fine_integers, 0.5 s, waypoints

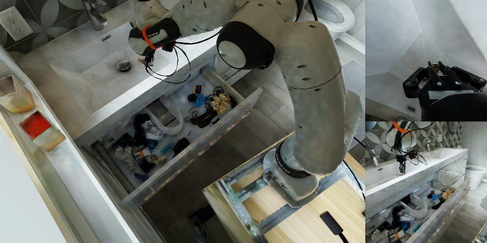R 670 220 -42, 9 1 -100, -82 57 -7, 30. Camera -33 451 789, 39 -22 -89, -49 -87 0
66988,21982,-4245,-14215,27054,-560,3017

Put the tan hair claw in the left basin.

69009,21882,-8640,-14271,26646,-529,606
